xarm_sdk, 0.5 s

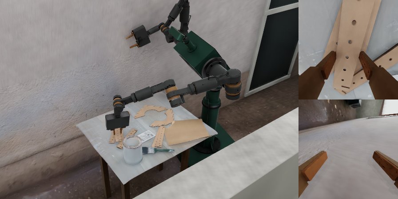R 377 -397 367, 94 0 -35, 35 0 94, 72. L 638 179 34, 3 -14 -99, -100 -1 -3, 36. Camera 914 1539 1224, -28 -78 -56, -94 34 0
right.set_servo_cartesian([377.0, -397.4, 367.3, 110.3, -0.4, 90.1])
right.set_gripper_position(849)
left.set_servo_cartesian([638.1, 178.6, 34.5, -178.4, -7.9, -89.8])
left.set_gripper_position(424)

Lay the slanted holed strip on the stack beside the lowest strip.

right.set_servo_cartesian([377.0, -397.4, 367.3, 110.3, -0.3, 90.1])
left.set_servo_cartesian([604.6, 234.4, 35.8, -177.9, -7.5, -122.5])
left.set_gripper_position(0)
